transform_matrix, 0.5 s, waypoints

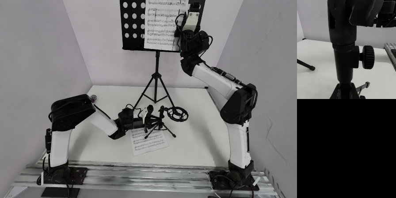R 496 -161 602, 74 -2 67, 2 100 1, 9. L 245 -54 146, 24 -97 -4, -97 -24 4, 13. Camera -178 1 665, 76 1 -65, 3 -100 1
right matrix: 0.667 0.017 0.745 0.496 -0.002 1.000 -0.020 -0.161 -0.745 0.012 0.667 0.602; gripper: 0.009
left matrix: 0.054 -0.970 0.237 0.245 -0.031 -0.239 -0.971 -0.054 0.998 0.045 -0.043 0.146; gripper: 0.013

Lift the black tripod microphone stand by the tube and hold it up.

right matrix: 0.660 0.009 0.751 0.499 -0.003 1.000 -0.009 -0.159 -0.751 0.003 0.660 0.599; gripper: 0.000
left matrix: 0.008 -0.966 0.259 0.249 0.000 -0.259 -0.966 -0.070 1.000 0.008 -0.002 0.156; gripper: 0.000
